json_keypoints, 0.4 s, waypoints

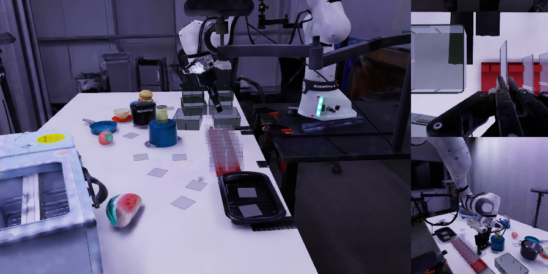R 386 -4 112, -36 -1 -93, -2 100 0, 7. Camera 500 1313 534, -4 -92 -38, -100 5 0
{"arm": {"points": [428.6, -2.7, 223.8, 386.0, -17.3, 111.7, 385.5, 10.1, 111.7]}}

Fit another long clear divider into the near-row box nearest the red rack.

{"arm": {"points": [385.6, -105.4, 229.6, 359.5, -116.2, 112.6, 359.2, -96.0, 112.5]}}
